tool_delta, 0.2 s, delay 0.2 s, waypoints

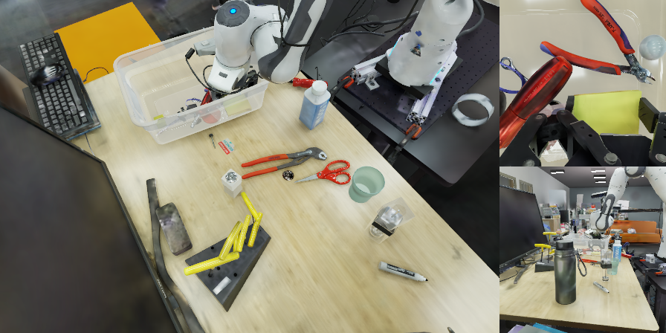R -64 773 652, -7 98 18, 93 0 36, 75. Camera 786, -2 88 47, 100 2 0

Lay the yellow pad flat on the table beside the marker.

R501506485500501501460
